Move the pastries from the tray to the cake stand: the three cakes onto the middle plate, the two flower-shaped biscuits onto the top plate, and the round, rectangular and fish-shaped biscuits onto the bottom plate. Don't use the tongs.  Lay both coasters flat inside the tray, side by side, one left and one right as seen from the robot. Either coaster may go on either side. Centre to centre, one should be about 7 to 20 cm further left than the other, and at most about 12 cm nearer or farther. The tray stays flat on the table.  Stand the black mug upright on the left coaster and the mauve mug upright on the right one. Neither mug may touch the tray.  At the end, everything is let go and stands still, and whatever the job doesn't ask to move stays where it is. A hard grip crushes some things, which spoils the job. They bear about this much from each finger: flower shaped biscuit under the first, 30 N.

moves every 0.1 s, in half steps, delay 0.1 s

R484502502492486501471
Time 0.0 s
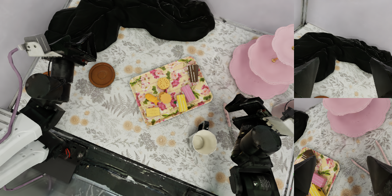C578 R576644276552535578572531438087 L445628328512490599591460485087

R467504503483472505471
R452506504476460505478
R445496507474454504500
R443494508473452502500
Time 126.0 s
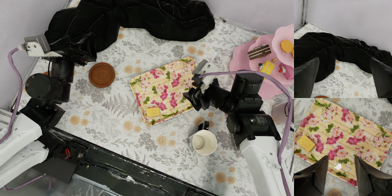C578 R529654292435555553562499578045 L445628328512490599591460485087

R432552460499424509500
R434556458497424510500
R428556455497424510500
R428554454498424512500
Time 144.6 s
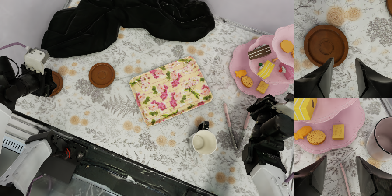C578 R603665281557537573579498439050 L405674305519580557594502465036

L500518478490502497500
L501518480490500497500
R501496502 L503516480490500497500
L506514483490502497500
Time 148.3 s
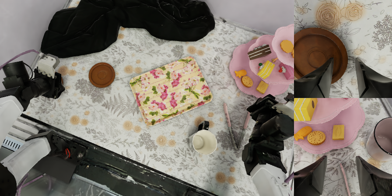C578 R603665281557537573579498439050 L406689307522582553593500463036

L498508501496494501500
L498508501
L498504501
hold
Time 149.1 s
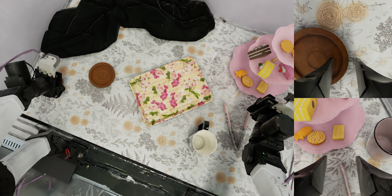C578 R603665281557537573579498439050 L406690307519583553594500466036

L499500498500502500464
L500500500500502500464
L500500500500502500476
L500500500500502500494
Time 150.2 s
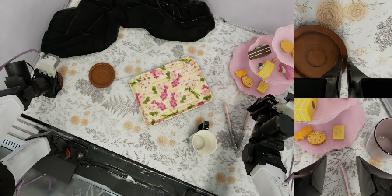C578 R603664281557537573579498439050 L406689306520583552594499465006

L501430502
L504474488
L507500480492500497495
L504498488
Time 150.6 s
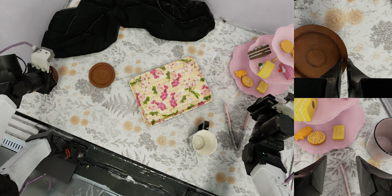C578 R603664281557537573579498439050 L406680308519582554594501465006

L502494495
L504494499
L503492501
L501492504
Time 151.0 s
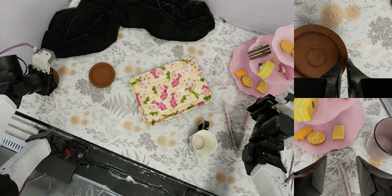C578 R603664281557537574579498439050 L406680306520583552594500465006

L500492504
L500494504
L500496504
L500496504
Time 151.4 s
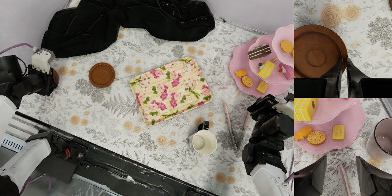C578 R603664281557537574579498439050 L407679306520583553594500465006

L499496503
L499498503
L499498503
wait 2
L529492497500516500495
L556484490500532500495
L582478484500546500495
L595476479500554500495
L593480474498554501495
L590482473496554501495
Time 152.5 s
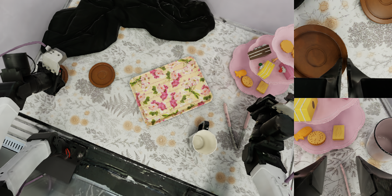C578 R603664281557537574579498439050 L418675306531582549584500446006

L588484471496554501495
L588482471496554501495
L588486471494554502495
L588488471494554502495
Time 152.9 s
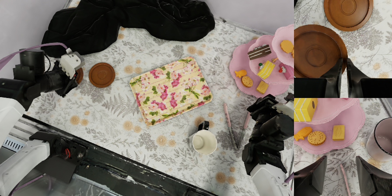C578 R603664281557537574579498439050 L433671303543581540566501425006

L588492471494554502495
L586494472495554504495
L588500471495554504495
L588504471495554504495
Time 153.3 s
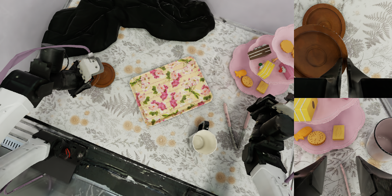C578 R603664281557537574579498439050 L447668300552582526544501410006

L586510472497554503495
L586512472496556501495
L587516474498556501495
L589518475498558501495
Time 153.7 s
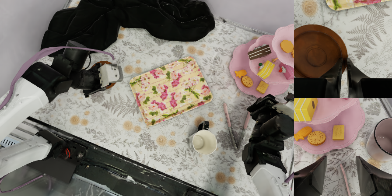C578 R603664281557537574579498439050 L461668297556582511518500402006

L588522473498558501495
L589522475498558501495
L588524473498558501495
L588524471498560501495
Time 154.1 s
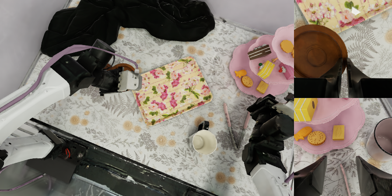C578 R603664281557537574579498439050 L476670294556583495491500400006

L557520475498544501495
L550520474496542501495
L541520473496538501495
L545520473494538502495
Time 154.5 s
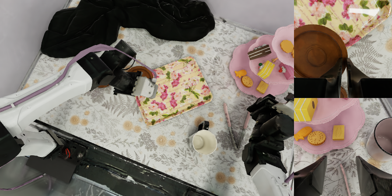C578 R603664281557537574579498439050 L487671292554582484469502405006

L533522474495530504495
L521520472493526505495
L516518474493522505495
L519516477495522504495
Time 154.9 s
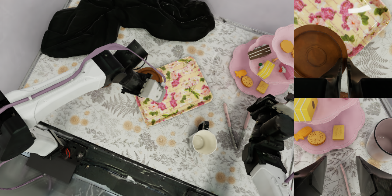C578 R603664281557537574579498439050 L493672291552582477457502410006

L518518475493522505495
L514520475493520505495
L510518477493518505495
L509518479493516505495
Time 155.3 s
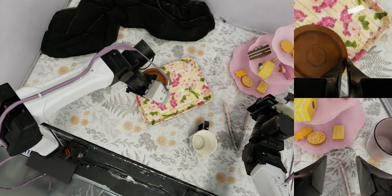C578 R603664281557537574579498439050 L497673291550583474450503413006

L510518477493516505495
L506518478493514505495
L500518478491512506495
L494518481491508506495
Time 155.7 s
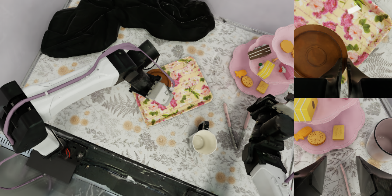C578 R603664281557537574579498439050 L500673290549583472446503416006

L493516481491506506495
L493516481493506505495
L493516481493506505495
L493514483493504505495
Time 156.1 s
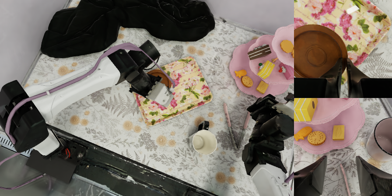C578 R603664281557537574579498439050 L500673290548583470445502417006

L495512487495502504495
L496508491
L496504495
L497504497
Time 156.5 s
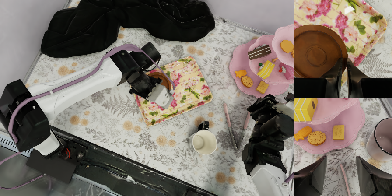C578 R603664281557537574579498439050 L499674288546583468443500417006

L495504498
L496504500
hold
hold
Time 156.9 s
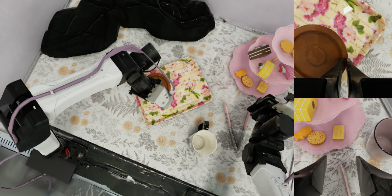C578 R603664281557537574579498439050 L499675288546583467443499418006

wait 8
L501520497
L501538493
L501544493
L509540494
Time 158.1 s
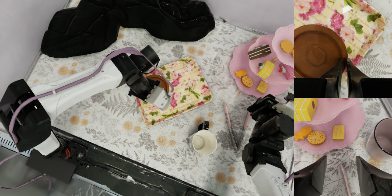C578 R603664281557537574579498439050 L498679287545583467443498418006

L515532500
L513532501
L509532501
L507526501
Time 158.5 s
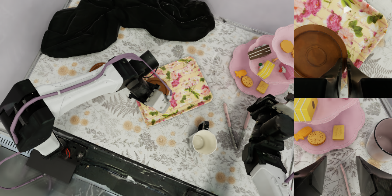C578 R603664281557537574579498439050 L498683286546583467443499418006

L508524503
L508522503
L507526501
L504530500
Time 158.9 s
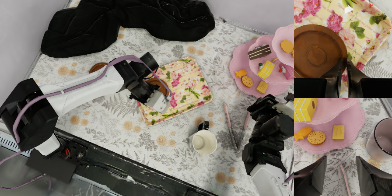C578 R603664281557537574579498439050 L498685286546582468443500418006

L504526500
L505520502
L505512502
L505510502
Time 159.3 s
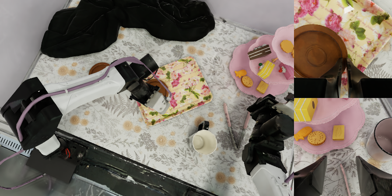C578 R603664281557537574579498439050 L498688286546582468443500418006

L503510501
L503510501
L502508499
L502506499
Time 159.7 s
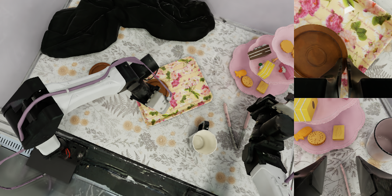C578 R603664281557537574579498439050 L499688286546582468443500418006

hold
hold
hold
hold
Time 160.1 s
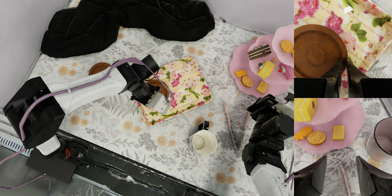C578 R603664281557537574579498439050 L499689286546582468443499417006

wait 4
L499498503500500500525
L499494503500500500525
L498468501500500500522
L498444501
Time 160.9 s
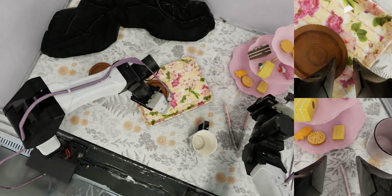C578 R603664281557537574579498439050 L499689286546583468444499417029

L484426504500492500500
L470414512499484498500
L444414516501470497500
L424422526499458498500
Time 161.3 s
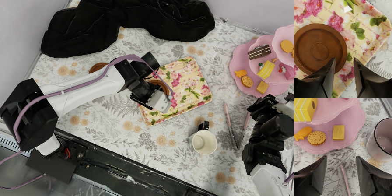C578 R603664281557537574579498439050 L498683286547583469446499416030

L410438529500452500500
L409450530497448503500
L410462529497448503500
L411466531497448503500
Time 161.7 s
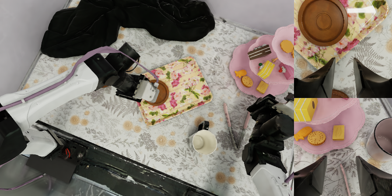C578 R603664281557537574579498439050 L486674291554582481466500406030

L409476530498448501500
L412482533500448500500
L412494533500448500500
L418500537502448499500
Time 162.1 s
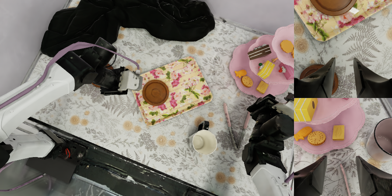C578 R603664281557537574579498439050 L472672296555583493491498400030

L425506539504450499500
L434506535506456498500
L448504532507462497500
L467496526507474497500
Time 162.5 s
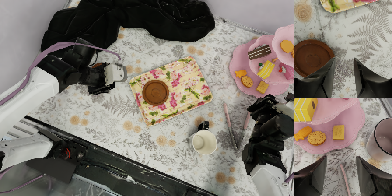C578 R603664281557537574579498439050 L460675300554584505515496401030

L475496525507478497500
L477494524507482497500
L474498521507482497500
L475496519507484497500
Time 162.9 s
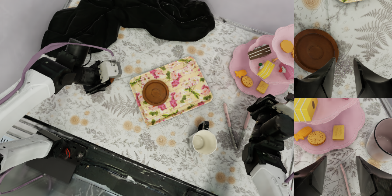C578 R603664281557537574579498439050 L456676302553584511525497403030

L480494519509486496500
L481492518507486497500
L481492518507486497500
L480492519507486497500
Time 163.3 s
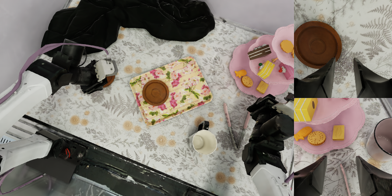C578 R603664281557537574579498439050 L453677303553584514531497405030

L484492515507490497500
L490490513507492497500
L496488510507496497500
L497488510507496497500
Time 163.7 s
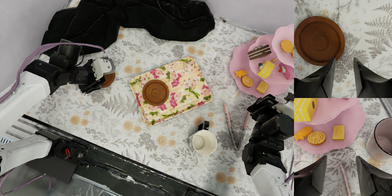C578 R603664281557537574579498439050 L451678304552584517535497406030

L497488508507496497500
L497488508507496497500
L497490508506498498500
L499492507
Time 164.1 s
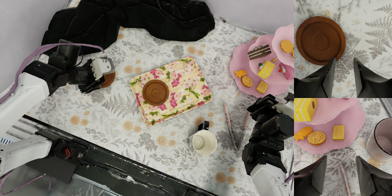C578 R603664281557537574579498439050 L451677304553583519536499407030

L500498504
hold
hold
L510522504500500500506
L517540506500500500506
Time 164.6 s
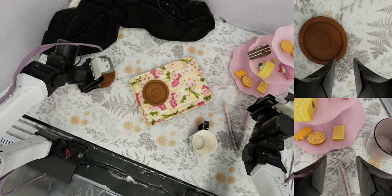C578 R603664281557537574579498439050 L451676305553582520536499407031

L519548505500500500505
L518554501
L520544503
L519536505
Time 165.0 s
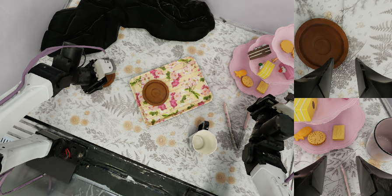C578 R603664281557537574579498439050 L452682306553583520537499407036

L519532503
L513524501
L511522500
L509524496
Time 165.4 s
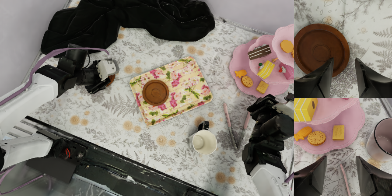C578 R603664281557537574579498439050 L454686307553582522537500407036

L509528494
L508532493
L509528494
L507522495
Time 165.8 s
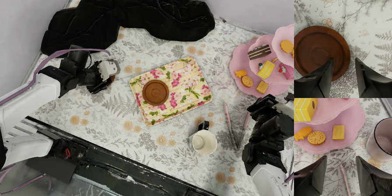C578 R603664281557537574579498439050 L455688308553582522537500407036

L506514493
L505512491
L504512490
L503512490
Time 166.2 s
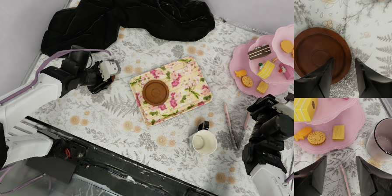C578 R603664281557537574579498439050 L455689308553582522538501407036

L503510490
L500508494
L500504496
hold
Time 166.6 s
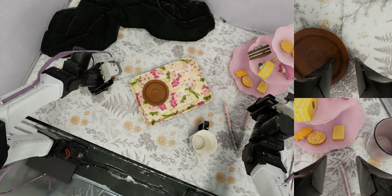C578 R603664281557537574579498439050 L455690307553582521537500407036

hold
hold
L500500500500500500464
L500500500500500500464
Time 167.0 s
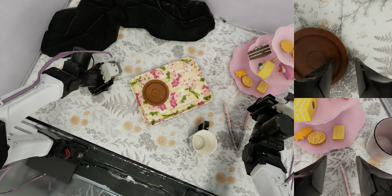C578 R603664281557537574579498439050 L455690307553582521537500407030

L500500500500500500476
L500500500500500500495
L500500500500500500495
L500500500500500500495
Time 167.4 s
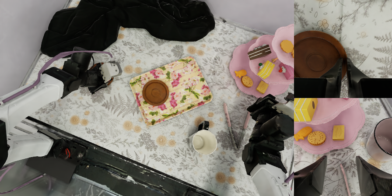C578 R603664281557537574579498439050 L456690307553582521537500407006

L500498500
L500500500
L500454500
L500410500
L500410500
L501424504
L496464495
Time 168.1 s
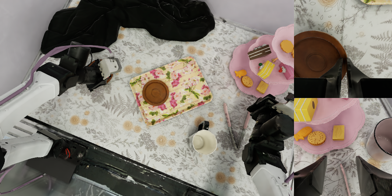C578 R603664281557537574579498439050 L456682308553582522537501407006

L490492487493502505495
L494494491
L497490499
L502488506
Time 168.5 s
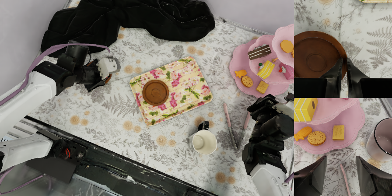C578 R603664281557537574579498439050 L455681306552583519537498407006

L503490507
L503492507
L502496506
L501496504
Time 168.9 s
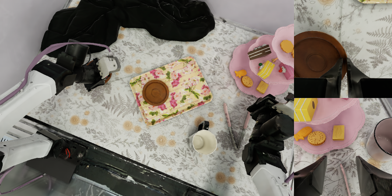C578 R603664281557537574579498439050 L455680306552583519537498407006

hold
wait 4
L527490498502510499495
L555482491502522499495
L577474487502532499495
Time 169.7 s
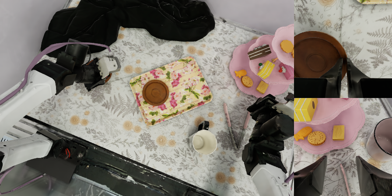C578 R603664281557537574579498439050 L457678307553583519535500406006

L584478479498536501495
L578490473493536503495
L574496468489536504495
L575494466489536504495
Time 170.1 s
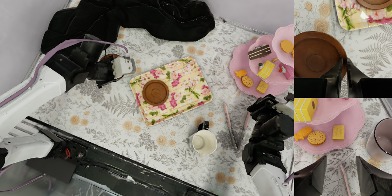C578 R603664281557537574579498439050 L471672306557581513517504402006

L577492465489538504495
L576496463489538504495
L576500463489540504495
L573508462489540504495
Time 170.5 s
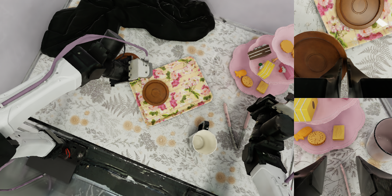C578 R603664281557537574579498439050 L484668304558582503499505400006

L573512462489540504495
L575516461489540504495
L576520463490540506495
L576526463490542506495
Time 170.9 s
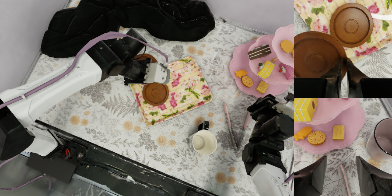C578 R603664281557537574579498439050 L497667301557582492480505402006

L573530462488542507495
L571536461488542507495
L570538459488542507495
L569540457488542507495
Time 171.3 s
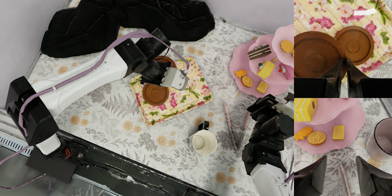C578 R603664281557537574579498439050 L511668299554582482461505408006

L569540457488542507495
L566542456488542507495
L563544458488542509495
L542560460487534510495
